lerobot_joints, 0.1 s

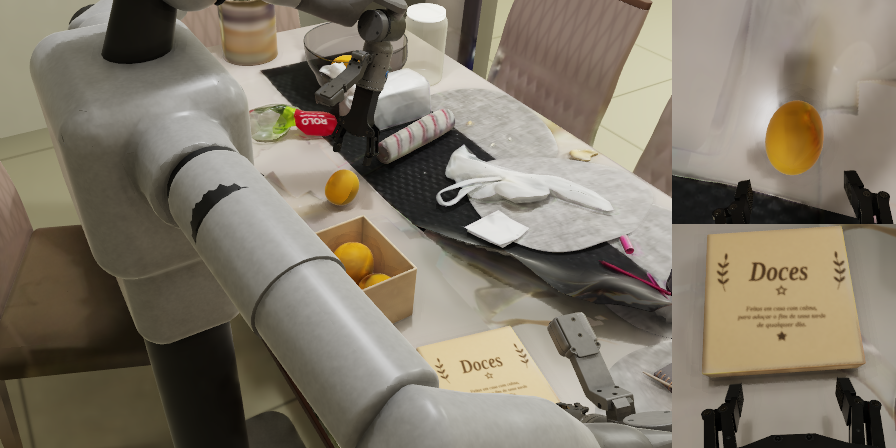R joints 42 83 -75 -77 44 -19 61, 337 -379 84, 17 68 -71, 97 -25 0, 72. L joints -101 35 134 -62 -24 -54 -71, 433 264 109, -32 -11 -94, -33 94 0, 72. Camera -147 -702 830, 38 68 -63, 87 -49 0
{"right_j1.pos": 41.8, "right_j2.pos": 83.2, "right_j3.pos": -74.7, "right_j4.pos": -77.1, "right_j5.pos": 43.6, "right_j6.pos": -18.5, "right_j7.pos": 61.0, "right_grip.pos": 99, "left_j1.pos": -100.9, "left_j2.pos": 35.0, "left_j3.pos": 133.7, "left_j4.pos": -62.4, "left_j5.pos": -23.9, "left_j6.pos": -54.5, "left_j7.pos": -70.9, "left_grip.pos": 99}

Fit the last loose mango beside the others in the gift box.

{"right_j1.pos": 41.8, "right_j2.pos": 83.2, "right_j3.pos": -74.7, "right_j4.pos": -77.1, "right_j5.pos": 43.6, "right_j6.pos": -18.5, "right_j7.pos": 61.0, "right_grip.pos": 100, "left_j1.pos": -99.4, "left_j2.pos": 35.7, "left_j3.pos": 133.8, "left_j4.pos": -64.3, "left_j5.pos": -20.0, "left_j6.pos": -53.0, "left_j7.pos": -67.1, "left_grip.pos": 100}
